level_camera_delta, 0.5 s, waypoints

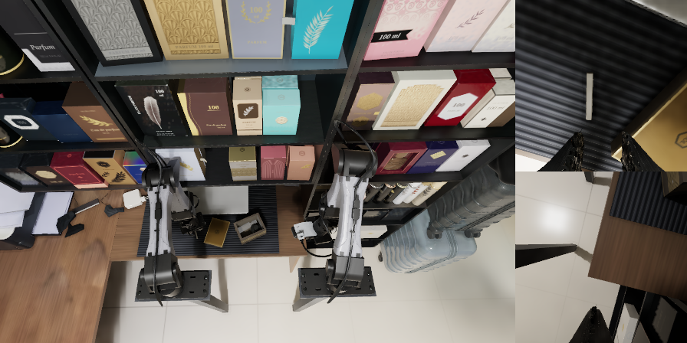R 174 1116 308, -33 94 -10, -26 2 97, 0. L -302 1260 393, -3 100 6, 93 0 37, 27. Camera 1339, -2 88 47, 100 2 0

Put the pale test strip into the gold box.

R499500500500500500501 L488513493492502497499
